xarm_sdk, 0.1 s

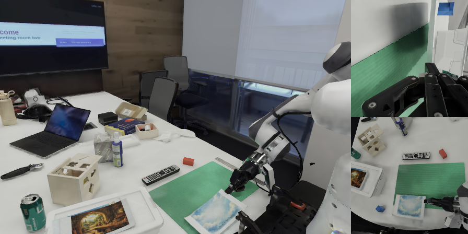R 388 -100 64, 8 90 -42, 5 42 91, 1. Camera -35 570 662, 71 -62 -34, -65 -76 2
arm.set_servo_cartesian([387.9, -100.2, 64.0, 115.0, -0.8, 174.4])
arm.set_gripper_position(12)

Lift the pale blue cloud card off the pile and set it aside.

arm.set_servo_cartesian([385.6, -87.7, 46.6, 114.1, -0.3, 175.4])
arm.set_gripper_position(3)
